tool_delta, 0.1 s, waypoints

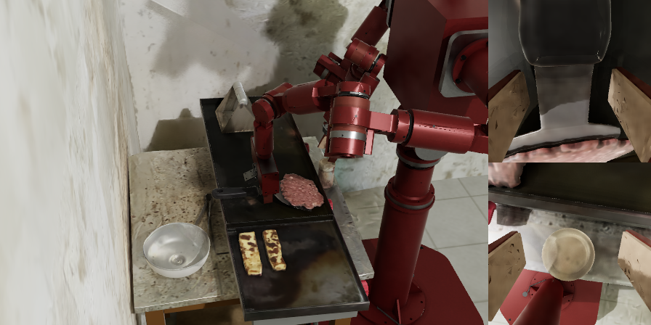R 236 1023 1367, -42 90 -13, -33 -1 94, 59. L 57 1045 1219, 5 99 15, -18 -14 97, 49. Camera 1143, 0 61 79, 100 0 0

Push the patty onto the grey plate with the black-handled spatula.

R500500500501500500499 L500500498499500500489
